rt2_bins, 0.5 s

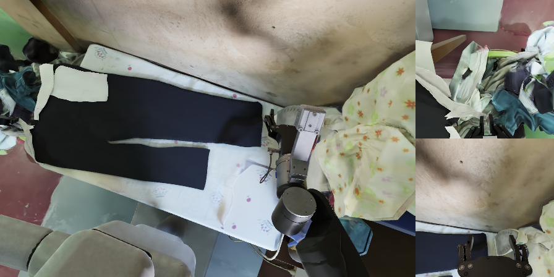R 470 -219 395, 81 13 -57, 14 -99 -2, 70. L 236 687 29, 27 1 -96, -6 100 -1, 9. Camera 245 -93 1052, 17 6 -98, 34 -94 0

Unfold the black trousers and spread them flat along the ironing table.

0 128 128 128 128 128 128 0 131 124 128 130 131 109 255
